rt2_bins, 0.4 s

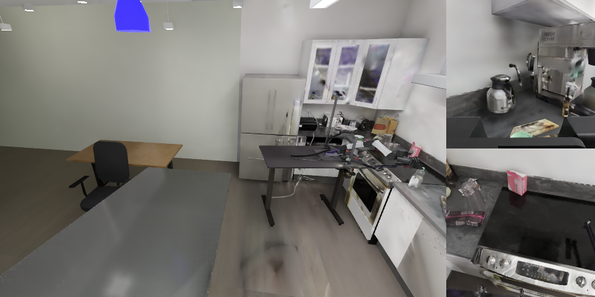R 474 -570 225, 73 -68 10, -68 -73 1, 26. Camera -1132 -2548 1230, -13 90 -42, 99 14 0

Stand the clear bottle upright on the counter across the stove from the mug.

0 128 128 128 128 128 128 255
